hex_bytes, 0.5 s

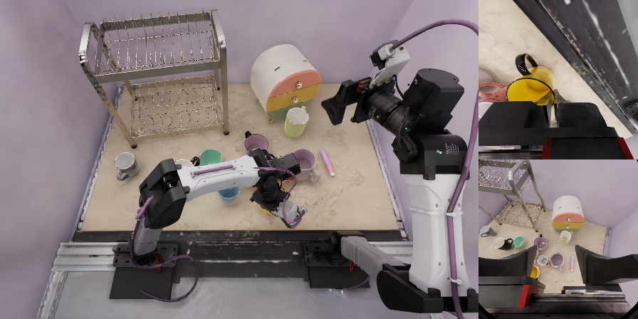R 250 437 416, -38 26 89, 92 1 39, 89. L 89 775 256, 24 94 -26, -69 -2 -72, 5. Camera 858, 0 87 49, 100 -1 0

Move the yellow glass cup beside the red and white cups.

8008008008008008000007CA8058848067F97F0FFF
